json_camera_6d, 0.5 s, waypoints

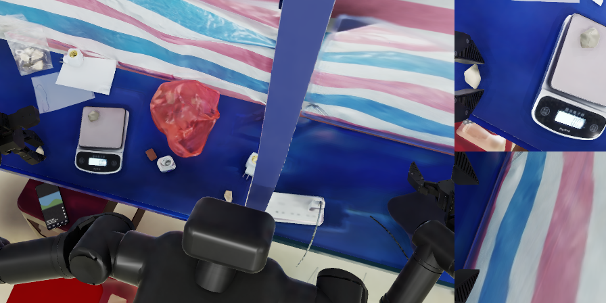R 536 20 1480, -8 -57 82, 99 -12 2, 108. L -540 -2 1622, 23 26 94, 26 91 -31, 36. Camera 1572, 0 -32 -95
{"right": {"position": [0.536, 0.020, 1.480], "rotation": [-0.086, -0.812, -0.577, 0.993, -0.118, 0.018], "gripper": 0.108}, "left": {"position": [-0.540, -0.002, 1.622], "rotation": [0.936, -0.319, -0.147, 0.261, 0.913, -0.315], "gripper": 0.036}}

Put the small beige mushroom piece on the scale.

{"right": {"position": [0.536, 0.020, 1.480], "rotation": [-0.086, -0.812, -0.577, 0.993, -0.118, 0.018], "gripper": 0.108}, "left": {"position": [-0.540, -0.018, 1.574], "rotation": [0.938, -0.317, -0.144, 0.260, 0.913, -0.314], "gripper": 0.033}}
